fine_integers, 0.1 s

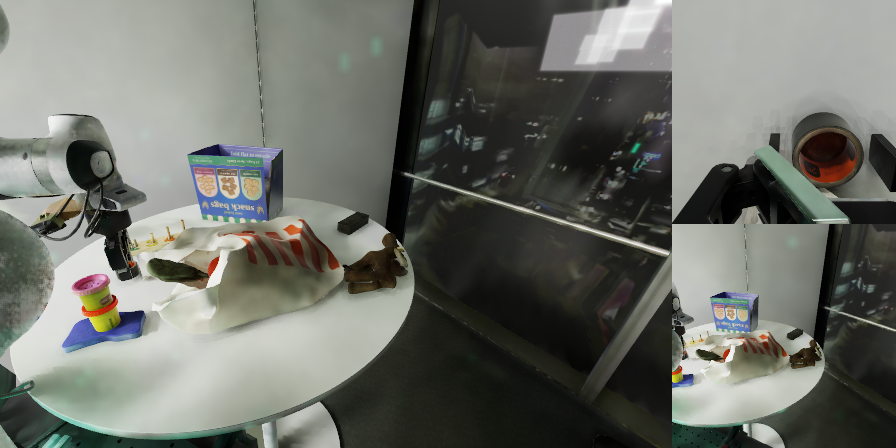R 360 349 14, 0 -1 -100, 60 80 -1, 66. Camera 33 -321 426, 84 33 -43, 39 -92 4
36010,34868,1440,9903,29769,-105,6641

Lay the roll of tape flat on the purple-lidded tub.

35839,34729,1598,9926,29783,-98,6609
